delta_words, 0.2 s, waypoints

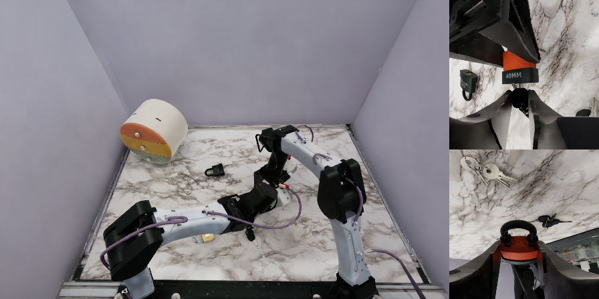R 115 735 436, -17 96 -21, 65 -5 -76, 43. L 80 717 394, 39 60 69, 46 53 -72, 21. Camera 824, -3 75 66, 100 3 0

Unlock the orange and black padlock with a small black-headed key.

R away 4 tipaway 1 close 43 L right 5 up 1 away 6 tipaway 6 tipleft 3 close 21
